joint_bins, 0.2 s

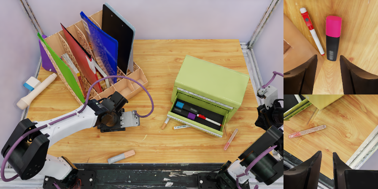R joints -50 81 66 -73 -36 -84, 207 -441 147, 47 35 -81, 59 -81 -1, 21. L joints -41 81 47 -39 -5 47, 229 163 60, 28 -13 -95, -96 -8 -27, 39. Camera -167 7 972, 51 1 -86, 2 -100 -1

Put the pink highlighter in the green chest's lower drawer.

128 128 128 128 128 128 61 128 130 129 128 128 128 109
